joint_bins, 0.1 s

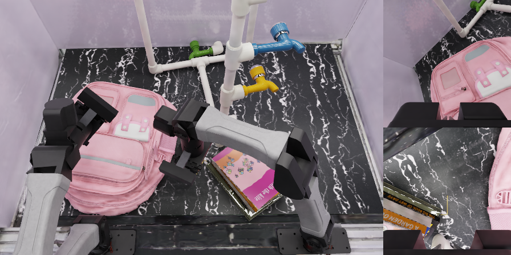R joints 60 118 109 -82 2 -94, 242 11 122, 2 -2 -100, 44 90 -1, 18. L joints -1 49 54 -38 0 43, 274 330 233, 84 -2 -54, -39 -72 -57, 2. Camera -175 17 953, 51 2 -86, 0 -100 -3

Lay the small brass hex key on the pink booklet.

132 128 121 137 133 134 62 128 128 128 128 128 128 7
